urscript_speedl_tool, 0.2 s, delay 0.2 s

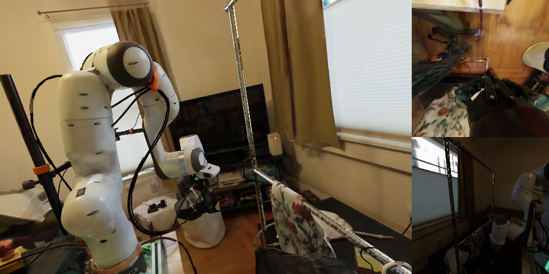R -81 510 818, 7 100 2, -24 0 97, 6. Camera 849, -4 22 97, 98 19 0

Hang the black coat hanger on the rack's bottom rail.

speedl(in_tool([-0.111, 0.003, 0.110, 0.03, -0.22, -0.01]), a=5)
rq_move(255)
